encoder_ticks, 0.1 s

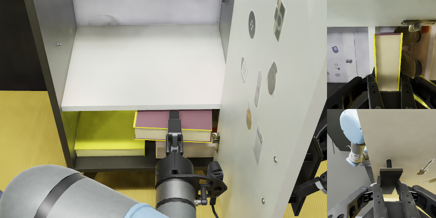R joints -64 -56 -105 -86 136 -61, 241 -138 524, -7 76 -64, 100 9 1, 32. L joints -118 -120 -123 65 118 89, 547 27 293, 100 1 1, 1 0 -100, 44. Camera -110 38 1013, 70 1 -72, 2 -100 0
1321,1412,851,1070,3596,1359,32,711,678,643,2784,3392,3064,44

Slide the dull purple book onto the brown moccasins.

1321,1412,851,1070,3596,1359,0,712,679,643,2779,3390,3063,5
